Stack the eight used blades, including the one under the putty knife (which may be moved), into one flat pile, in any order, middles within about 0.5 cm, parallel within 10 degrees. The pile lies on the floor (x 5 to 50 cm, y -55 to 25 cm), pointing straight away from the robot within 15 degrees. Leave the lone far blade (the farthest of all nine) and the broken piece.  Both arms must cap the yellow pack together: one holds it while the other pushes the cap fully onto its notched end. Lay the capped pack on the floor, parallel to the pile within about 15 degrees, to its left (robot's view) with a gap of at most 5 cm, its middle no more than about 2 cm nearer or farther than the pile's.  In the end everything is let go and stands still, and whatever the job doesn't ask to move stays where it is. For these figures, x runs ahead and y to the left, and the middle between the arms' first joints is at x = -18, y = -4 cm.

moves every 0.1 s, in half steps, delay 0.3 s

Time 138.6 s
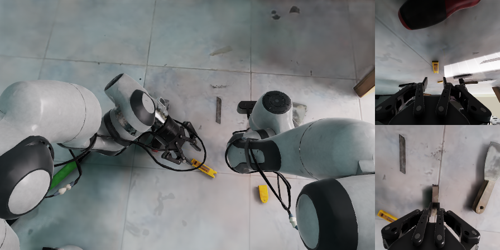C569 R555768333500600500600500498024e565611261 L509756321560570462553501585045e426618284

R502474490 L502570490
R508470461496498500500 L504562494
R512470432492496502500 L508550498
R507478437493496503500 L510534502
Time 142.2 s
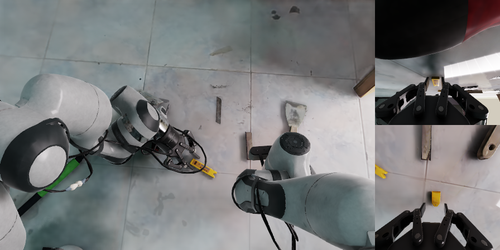C569 R563766292501599483600500506058e560604238 L509771320560570462553500585040e428626294

R500498504 L497510499
R500498504 L497510499
L497510499
L497510499
L497510499
L497510499
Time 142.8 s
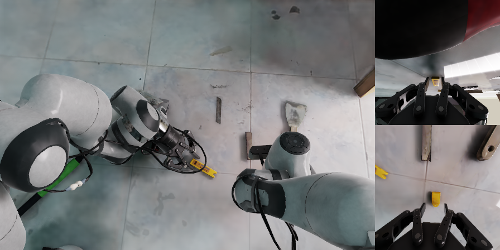C569 R563766293501599484600500506058e560604238 L509771320560570462553500585040e428626294

L497510499
R501508497 L499508498
R501516497 L499506498
R501516497497502499500 L499504498
R501520502 L499502498
R502522504 L499500498
R503522505
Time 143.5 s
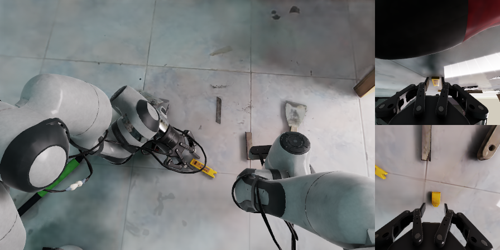C569 R563767293501599483600500506058e561604239 L509771320560570462553500585040e428626294

R504520505 L499496498
R504516503 L498494496
R504510505 L498494496
R504508505 L498494496
